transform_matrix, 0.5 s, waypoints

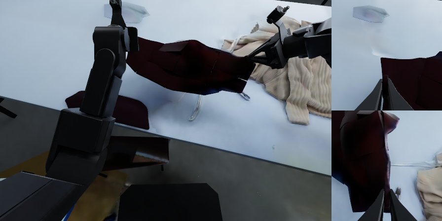R 599 -253 196, 47 52 -71, 76 -65 3, 9. L 698 151 193, 84 -1 -55, -2 -100 0, 9. Base. Camera 220 27 507, 51 -1 -86, -2 -100 0
right matrix: 0.450 0.760 0.469 0.599 0.555 -0.650 0.519 -0.253 0.699 0.027 -0.715 0.196; gripper: 0.009
left matrix: 0.549 -0.016 0.836 0.698 -0.008 -1.000 -0.013 0.151 0.836 0.001 -0.549 0.193; gripper: 0.009
base: 0.000 0.000 0.000

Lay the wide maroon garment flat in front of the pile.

right matrix: 0.479 0.749 0.458 0.597 0.548 -0.662 0.511 -0.261 0.686 0.006 -0.728 0.185; gripper: 0.000
left matrix: 0.556 -0.022 0.831 0.694 -0.009 -1.000 -0.020 0.145 0.831 0.003 -0.556 0.188; gripper: 0.000
